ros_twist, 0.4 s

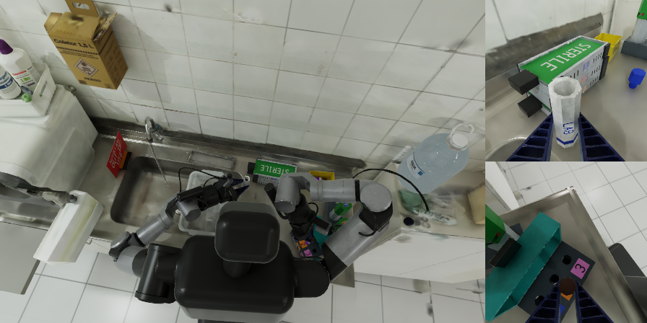R 156 -273 134, -34 -49 -80, -86 50 6, 17. L 397 -16 77, 51 -82 -26, -85 -52 0, 28. Camera -109 -14 1239, 47 1 -88, 5 -100 1

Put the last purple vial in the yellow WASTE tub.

right_twist: {linear: {x: 0.120, y: 0.028, z: 0.000}, angular: {x: 0.84, y: 0.10, z: 0.71}}
right_gripper: {position: 0.002}
left_twist: {linear: {x: 0.000, y: 0.000, z: 0.000}, angular: {x: 0.00, y: 0.00, z: 0.00}}
left_gripper: {position: 0.014}
